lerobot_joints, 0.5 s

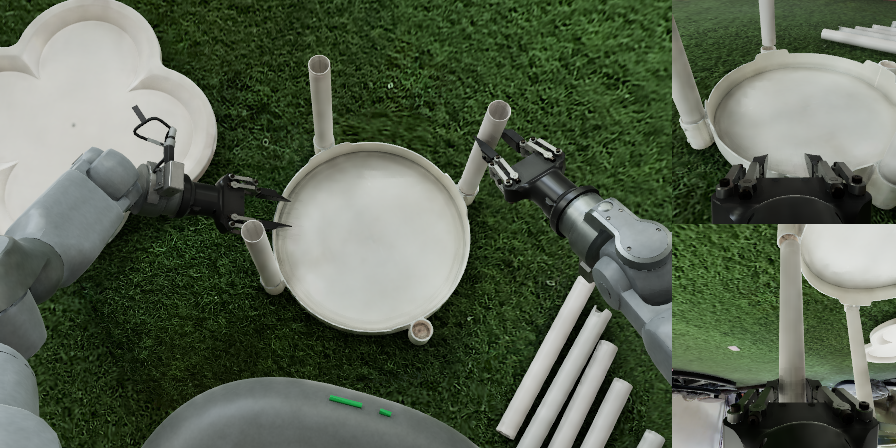R joints -15 46 -49 81 -126 0 7, 589 -46 252, 58 67 -47, -77 64 -3, 28. L joints 32 -59 26 -25 -29 -35 55, 458 218 37, 28 -78 -56, -94 -34 0, 41. Camera 120 20 1244, 27 9 -96, 31 -95 0
{"right_j1.pos": -14.7, "right_j2.pos": 46.2, "right_j3.pos": -49.1, "right_j4.pos": 80.6, "right_j5.pos": -126.3, "right_j6.pos": 0.0, "right_j7.pos": 7.1, "right_grip.pos": 29, "left_j1.pos": 31.8, "left_j2.pos": -58.7, "left_j3.pos": 26.1, "left_j4.pos": -24.8, "left_j5.pos": -28.5, "left_j6.pos": -34.7, "left_j7.pos": 54.5, "left_grip.pos": 42}

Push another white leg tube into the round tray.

{"right_j1.pos": -15.0, "right_j2.pos": 47.1, "right_j3.pos": -49.0, "right_j4.pos": 78.7, "right_j5.pos": -126.0, "right_j6.pos": -0.8, "right_j7.pos": 7.9, "right_grip.pos": 0, "left_j1.pos": 31.8, "left_j2.pos": -58.7, "left_j3.pos": 26.1, "left_j4.pos": -24.8, "left_j5.pos": -28.5, "left_j6.pos": -34.7, "left_j7.pos": 54.5, "left_grip.pos": 43}
